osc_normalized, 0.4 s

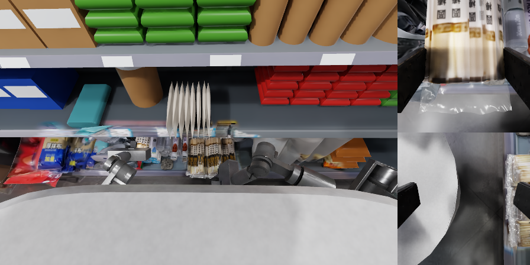R 272 -41 274, 0 42 -91, 100 -1 0, 93. L 489 333 242, 57 0 -82, 0 -100 0, 68. Base. Camera 62 -1 1122, 52 3 -86, 2 -100 -3

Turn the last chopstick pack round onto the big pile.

[-0.001, -0.002, -0.001, 0.000, 0.000, 0.000, -0.99, -0.016, -0.043, -0.007, 0.015, 0.020, -0.056, 0.01, 0.000, 0.000, 0.000]
